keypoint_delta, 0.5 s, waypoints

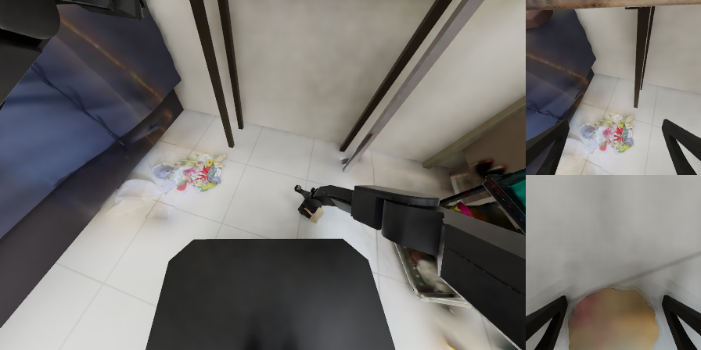R 231 777 280, -12 99 12, 61 -2 79, 100. L -258 82 389, -11 53 84, 99 14 4, 99. Base. Camera 1, 1 86 51, 100 -1 0

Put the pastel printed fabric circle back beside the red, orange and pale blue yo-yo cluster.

R505501494497499494502500502 L500500500 B500500500
